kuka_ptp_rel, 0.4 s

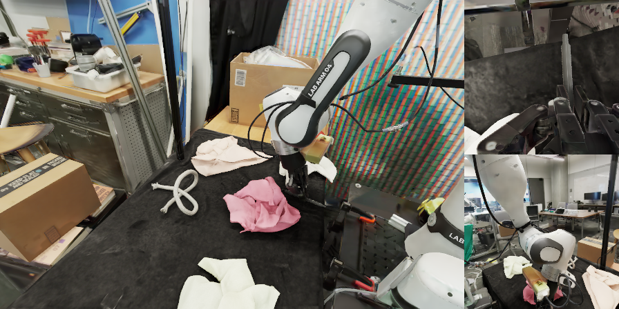R joints 3 17 -8 -142 2 134 -5, 345 -37 26, -42 3 -91, 3 100 2, 9. Camera 292 545 540, 40 -72 -56, -86 -51 4

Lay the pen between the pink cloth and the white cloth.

PTP_REL {A1 -0.18, A2 -0.03, A3 0.11, A4 0.11, A5 -0.07, A6 -0.28, A7 0.13}
GRIP(0.0)
